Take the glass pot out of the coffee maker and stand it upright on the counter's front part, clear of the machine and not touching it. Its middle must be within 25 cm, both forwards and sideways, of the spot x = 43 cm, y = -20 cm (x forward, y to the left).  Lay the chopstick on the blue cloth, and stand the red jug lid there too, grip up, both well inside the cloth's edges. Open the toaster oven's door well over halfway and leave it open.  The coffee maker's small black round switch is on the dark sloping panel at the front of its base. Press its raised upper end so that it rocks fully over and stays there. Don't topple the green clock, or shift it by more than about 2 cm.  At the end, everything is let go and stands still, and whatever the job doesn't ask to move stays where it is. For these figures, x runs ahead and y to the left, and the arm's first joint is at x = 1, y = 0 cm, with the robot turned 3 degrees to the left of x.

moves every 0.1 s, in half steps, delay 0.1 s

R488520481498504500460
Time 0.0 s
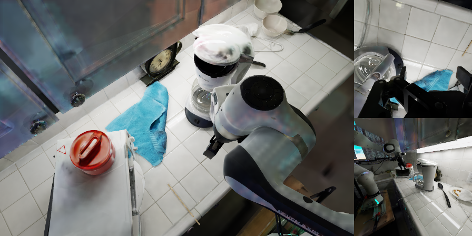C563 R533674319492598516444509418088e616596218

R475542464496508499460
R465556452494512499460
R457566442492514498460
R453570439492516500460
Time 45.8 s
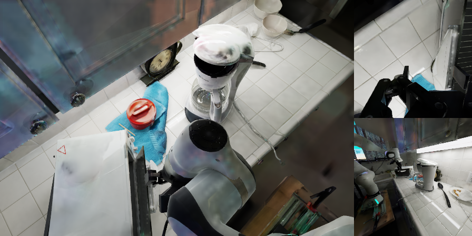C563 R494686288474596497405473487080e600594216

R436514493
R451536498500504502500
R469554502499504504500
R481562504499504506500
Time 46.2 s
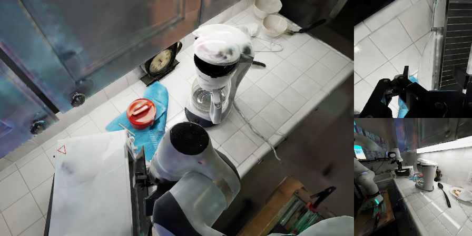C563 R486687286474596496404474486080e596592221

R497562504500504510500
R512558500500504512500
R525554499499502516500
R535550501500500518500
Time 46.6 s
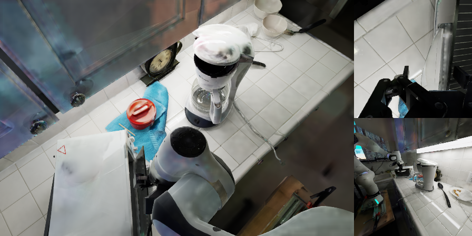C563 R486695287472596495405472488080e594592224

R538550504500500520500
R542552504502500521500
R544556503501500523500
R544560503503502525500
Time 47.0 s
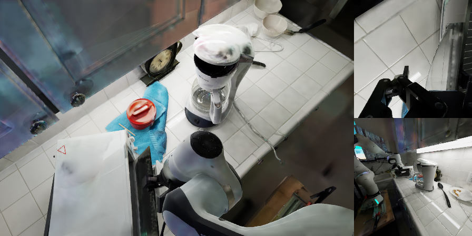C563 R489703288465593493407464489080e595591226

R542564503503502525500
R542568504503502523500
R538568506504502521500
R533568509502502519500
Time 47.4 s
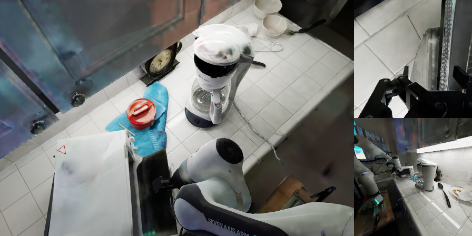C563 R494712287454588492412453489080e597591228

R533558511503502515500
R536548513504502509500
R542514515505502505500
R546482515507504504500
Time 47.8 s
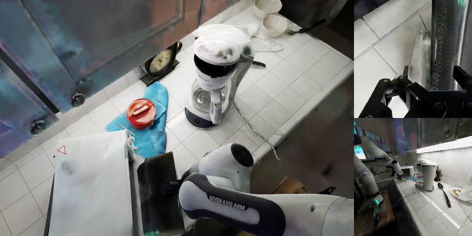C563 R498720288448585490416447490080e596591233

R547436512507504504500
R549400508505502503500
R544410503
R539436500504506503500
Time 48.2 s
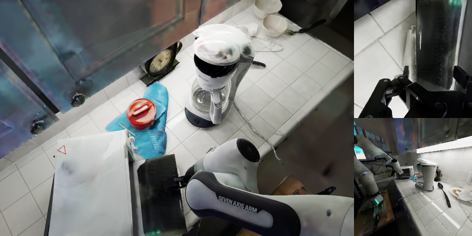C563 R501713290448585491416447488080e601591229

R536472495504506501500
R532496494502506498500
R527506497
R520506500
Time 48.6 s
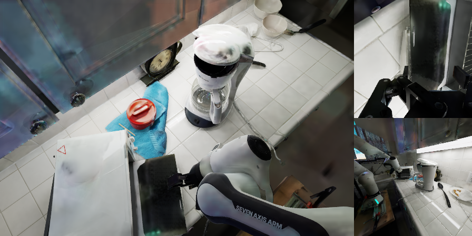C563 R503707289446584492417446488080e608593222

R516502501
R510498502
R506496501
hold
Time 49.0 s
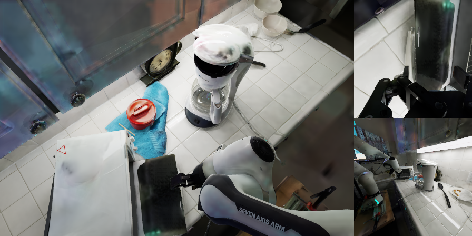C563 R505708290447585493416447490080e608594221

hold
hold
hold
hold
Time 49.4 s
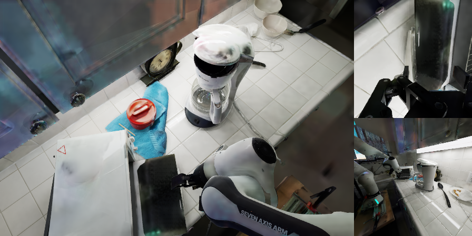C563 R506707289447584494416447490080e609594219

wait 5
R521474535511502494500
R545448568525506487500
R564420595534510482500
R573400603540512484500
R576396605544512483500
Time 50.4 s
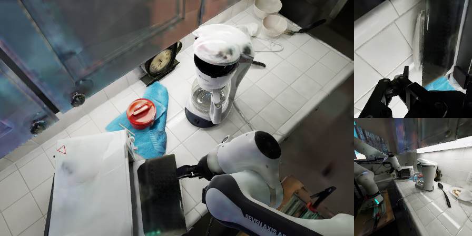C563 R512702300454588505412455486080e609596214

R576400605547512481500
R566416595542512482500
R556432587538510483500
R545444579534510484500
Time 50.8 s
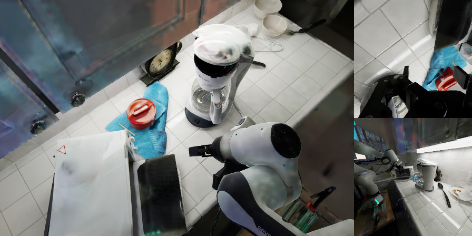C563 R524689316464589527407467483080e607601201

R538452583536508485500
R533456586538508483500
R526464581536508485500e441500490
R526466583536508485500
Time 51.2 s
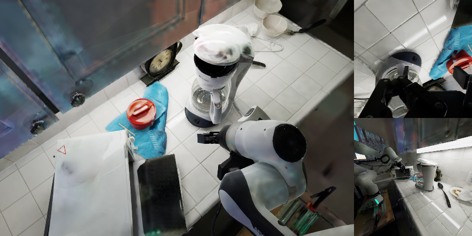C563 R532683327474586543404479483080e601602197

R522468582535508487500
R519472579533506486500
R507480557524502493500
R502484549520502494500
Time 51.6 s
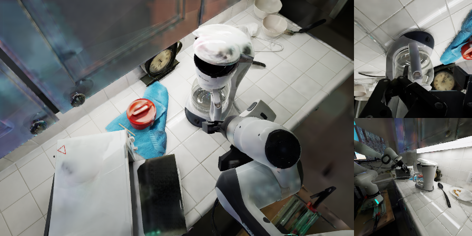C563 R538679338484580558402490486080e592603196

R499484543519500496500
R499482543519502496500
R498484538517500495500
R497486534515500497500
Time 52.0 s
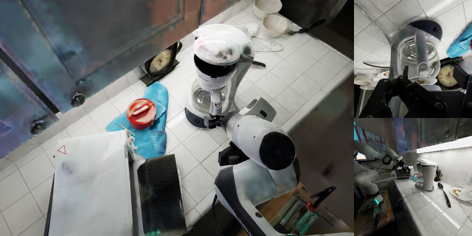C563 R540678343488576564401495487080e587602197

R494486529513500498500
R492486527513500498500
R492486527513500498500
R492486527513498498500
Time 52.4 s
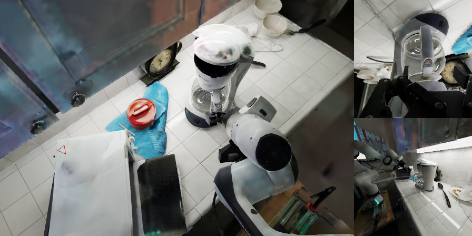C563 R542677347491573568401499488080e583602198

R489486522510498500500
R488488518508498502500
R485490513505498503500
R483488511505496503500
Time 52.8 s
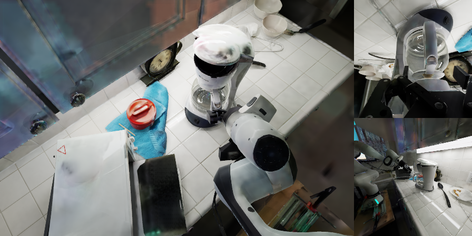C563 R543677348493571570401501489080e581602199

R482488509505496503500
R482488509505496503500
R484492507
R489496506
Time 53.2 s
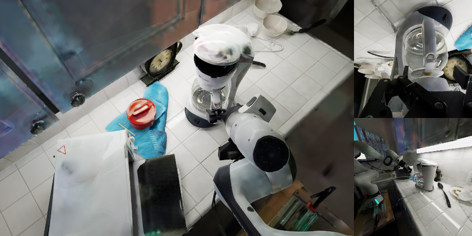C563 R542676349492570571401500488080e581602199

R493498503
hold
hold
hold
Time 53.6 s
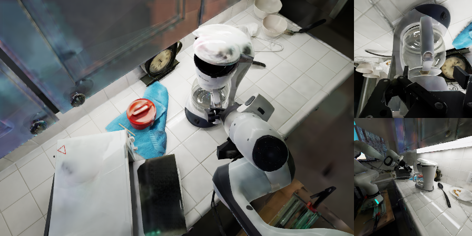C563 R540676350491570571401499487080e581602200

hold
R499518516500498500476
R496534532500498500476
R496546540500498500480
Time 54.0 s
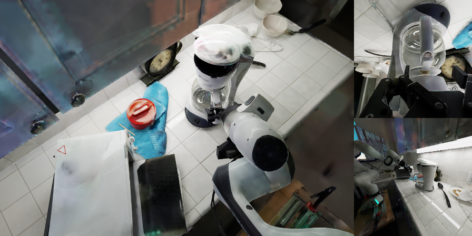C563 R540676350490569572401499487071e580601201

R495550544498498500489
R494544542
R493534535
R492524529
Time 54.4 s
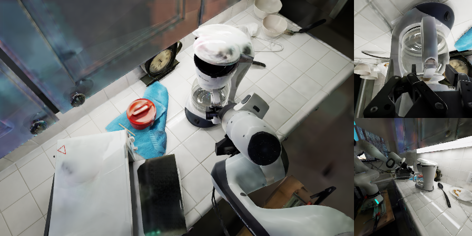C563 R540683355490569571401500486056e577598210

R493518523
R496514520
R496514518
R498514518
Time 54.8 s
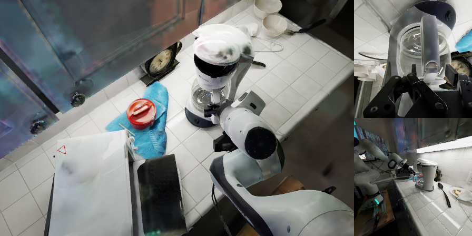C563 R539686359489570571401499486056e575596217

R498514518
R499512514
R500508510
R501504506
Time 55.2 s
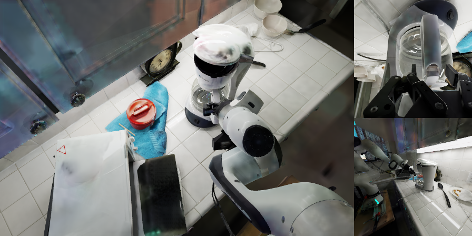C563 R539688361489570571401499486056e574595220

hold
hold
hold
hold
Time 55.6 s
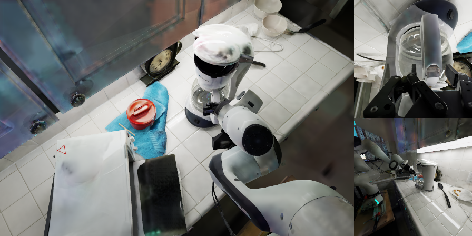C563 R539688361489570571401499486056e573595221

hold
hold
hold
R500498500500500498460
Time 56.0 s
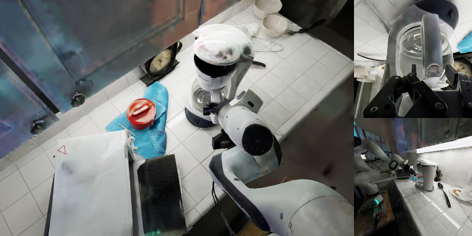C563 R539688361489570571401499486056e573595221

R500498500500500498460
R500498498500500500460
R502498498500500500460
R502498498500500500467
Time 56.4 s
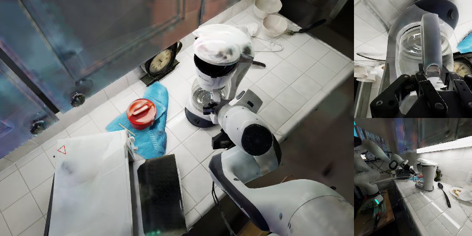C563 R538688361489570571401499486031e573595221

R502498498500500500472
R502498498500500500472
R502498498500500500472
hold
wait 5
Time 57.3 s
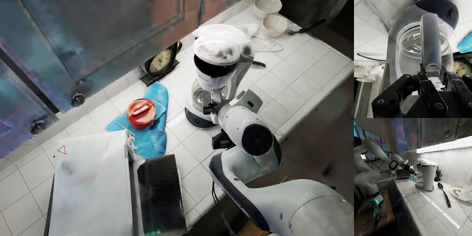C563 R539688361489570571401499486028e573595221

hold
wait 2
R494492489500502498490
R488484477500506498490
R477484452500512498490
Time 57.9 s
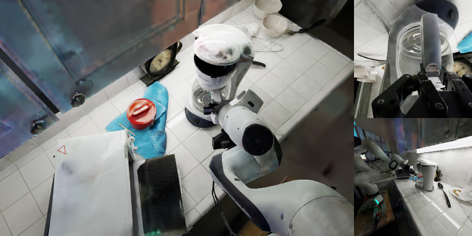C563 R539688361490570571401499486028e573596220

R465486430502520500490
R458486414504526501490
R460488404504528499490
R476488399507536497490
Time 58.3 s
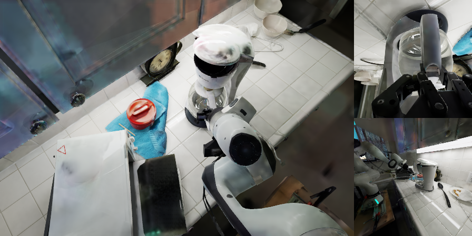C563 R533688352494572570400499493028e571600209

R492486398507542497490
R505486424509536498490
R523486427509540498490
R535488428508546500490
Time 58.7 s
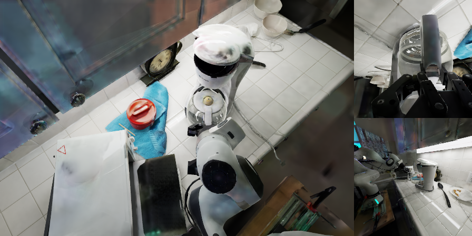C563 R530688338507572569400500509028e569612190

R529486447508536500490
R531488439508540500490
R532488433508544500490
R525490448506536499490
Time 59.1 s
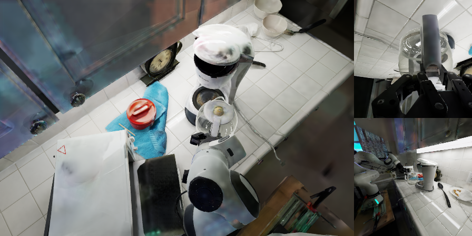C563 R535688328521572567404500529028e570623179

R518506451509530498490
R515520456508526500490
R512528464506520499490
R510534473504514499490
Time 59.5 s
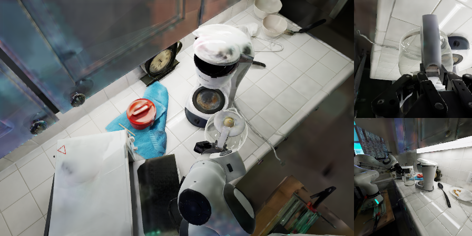C563 R539690319531571563410500544028e572631172

R510536482504508499490
R507536487504506499490e491532484
R506534491504504499490e491530486
R503528495
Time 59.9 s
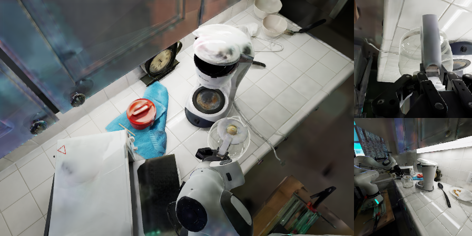C563 R541695315534571562413500549028e573634170

R500518498
R498514502
R495514503
R493512505
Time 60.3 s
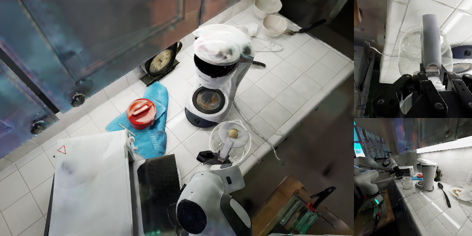C563 R542699314535571561413500550028e573635169

R493514507
R490516508
R490514508
R490510508
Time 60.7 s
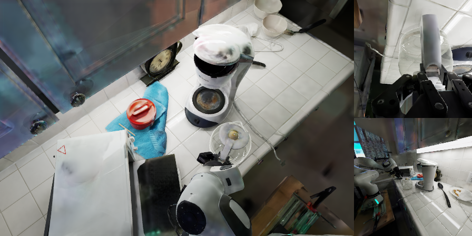C563 R542700314536571561414501550028e573635169

R490506510e482518496
R488504510e482516496
R490504510
R490502510
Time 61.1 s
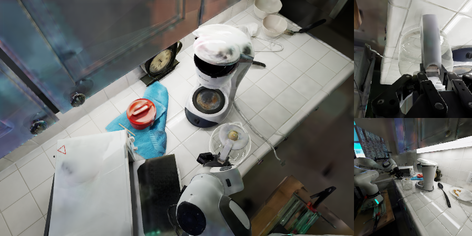C563 R542701314536571561414500550028e573636169

R494502511
R498502510
R500502508
R501502504
